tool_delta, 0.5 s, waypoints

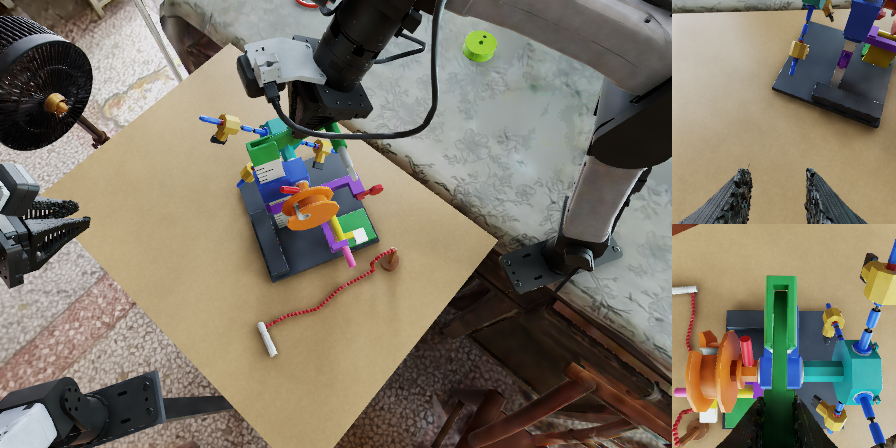R -53 432 300, -49 85 -19, -36 0 93, 14. L -334 469 198, 57 61 55, 70 0 -72, 29. Camera 709, -2 93 37, 100 2 0

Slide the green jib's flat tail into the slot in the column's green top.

R511500510500501500494 L500500500500500500501
